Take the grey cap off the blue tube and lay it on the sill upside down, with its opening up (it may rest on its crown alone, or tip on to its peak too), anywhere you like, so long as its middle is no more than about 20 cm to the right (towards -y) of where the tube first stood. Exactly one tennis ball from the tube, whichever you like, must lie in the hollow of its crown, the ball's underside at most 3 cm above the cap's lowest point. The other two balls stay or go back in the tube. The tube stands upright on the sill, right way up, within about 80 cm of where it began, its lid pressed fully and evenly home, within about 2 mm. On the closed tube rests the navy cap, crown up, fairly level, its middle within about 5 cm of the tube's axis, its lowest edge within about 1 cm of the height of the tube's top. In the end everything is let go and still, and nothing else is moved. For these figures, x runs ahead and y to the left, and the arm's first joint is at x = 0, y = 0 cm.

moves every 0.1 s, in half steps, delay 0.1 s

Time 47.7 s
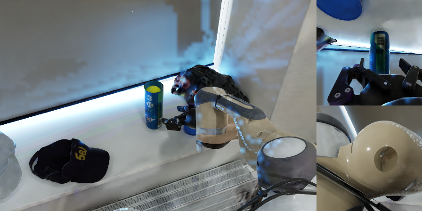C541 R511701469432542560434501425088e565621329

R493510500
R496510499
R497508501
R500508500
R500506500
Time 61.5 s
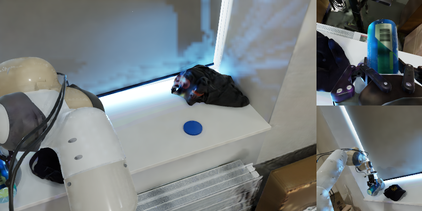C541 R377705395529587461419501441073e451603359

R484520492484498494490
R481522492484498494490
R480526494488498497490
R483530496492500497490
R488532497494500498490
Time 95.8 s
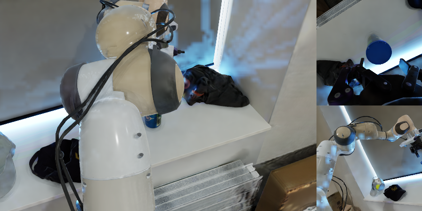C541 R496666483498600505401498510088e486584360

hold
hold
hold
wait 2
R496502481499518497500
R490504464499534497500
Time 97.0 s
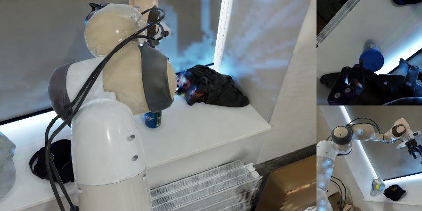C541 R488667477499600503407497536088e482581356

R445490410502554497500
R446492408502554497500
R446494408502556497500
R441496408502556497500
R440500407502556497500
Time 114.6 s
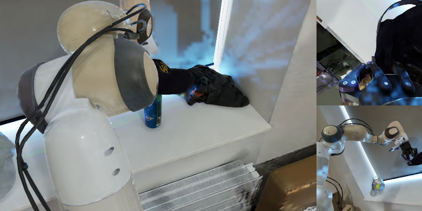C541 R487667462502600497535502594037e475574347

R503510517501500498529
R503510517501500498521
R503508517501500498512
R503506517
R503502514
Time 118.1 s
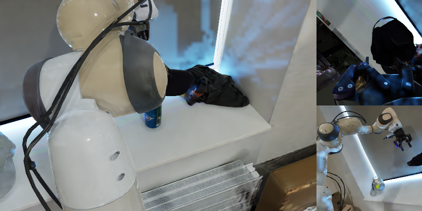C541 R486637464499600500534500594066e478571345

R511502498494502491500
R511506498494502491500
R510506499494502491500
R509504501494502491500
R508500503497502493500
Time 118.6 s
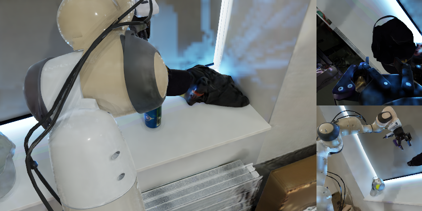C541 R487636463500600498535501594066e478571345

R507498504
R505498503
hold
hold
hold
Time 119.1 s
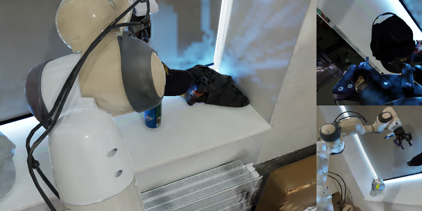C541 R488636464503600497536501593066e478573347

R498500496
R498500496
R498500496
R498500496
R498500496
R498500496
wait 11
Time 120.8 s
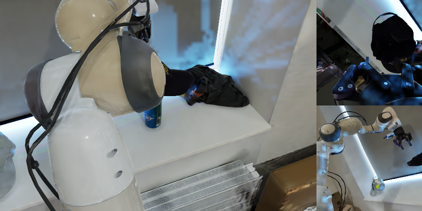C541 R488636464503600497536502593066e478572346

hold
hold
hold
hold
hold
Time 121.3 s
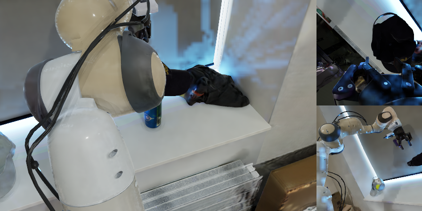C541 R488635464503600497536502593066e478572346

done
